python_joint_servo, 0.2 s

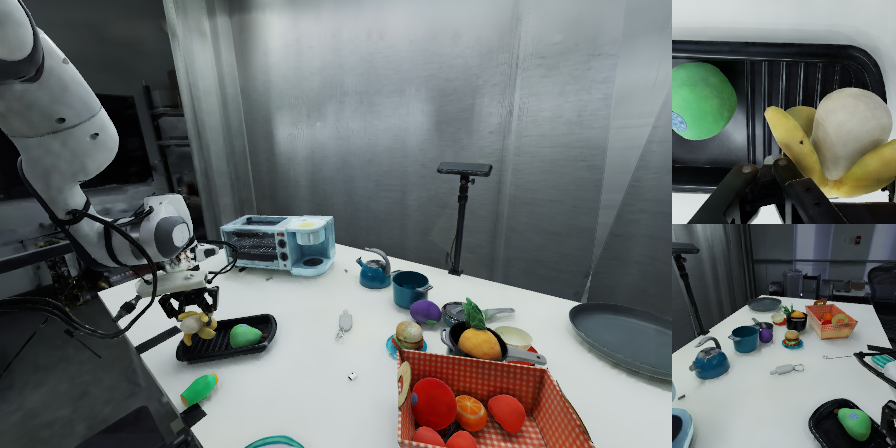R joints 2 5 39 -145 -9 150 -3, 345 302 81, 1 -1 -100, -79 61 -2, 54. Camera 144 -400 515, 71 65 -29, 66 -75 -7
arm.servo_j([0.032, 0.091, 0.673, -2.537, -0.161, 2.613, -0.061])
arm.gripper.move(0.054)

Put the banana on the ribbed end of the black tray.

arm.servo_j([0.061, 0.211, 0.628, -2.482, -0.276, 2.645, 0.038])
arm.gripper.move(0.015)
